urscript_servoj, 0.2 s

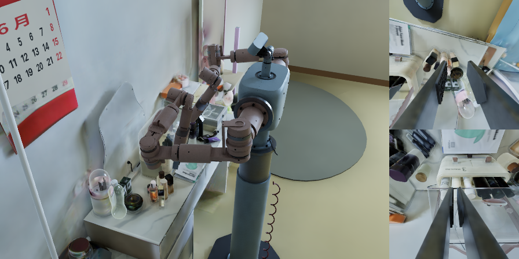R joints -9 104 12 -93 50 109 -87, 394 -32 259, 51 1 -86, -3 100 0, 5. L joints 4 75 -14 -110 96 -115 -106, 309 286 254, 13 20 -97, -24 96 17, 31. Camera -254 1454 1335, 31 -77 -56, -93 -37 0
servoj([-0.1543, 1.8074, 0.2172, -1.6246, 0.8808, 1.9086, -1.5110]) # right
rq_move(240) # right
servoj([0.0652, 1.3107, -0.2415, -1.9283, 1.6710, -2.0150, -1.8522]) # left
rq_move(159) # left

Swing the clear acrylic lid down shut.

servoj([-0.1608, 1.8081, 0.1863, -1.6277, 0.8836, 1.8838, -1.4897]) # right
rq_move(163) # left
